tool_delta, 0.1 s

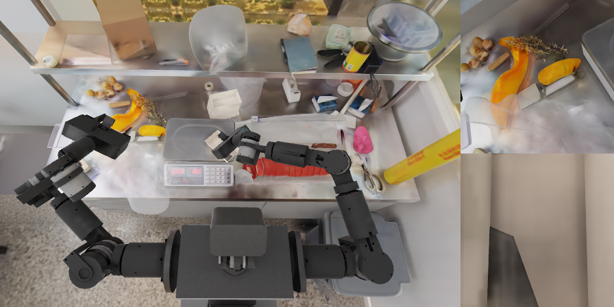R -17 959 475, -34 88 33, 70 1 71, 86. L -378 712 428, 2 66 75, 87 35 -34, 86. Camera 1098, 2 91 41, 100 -2 0

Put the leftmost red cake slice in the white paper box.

R504500491500500500500
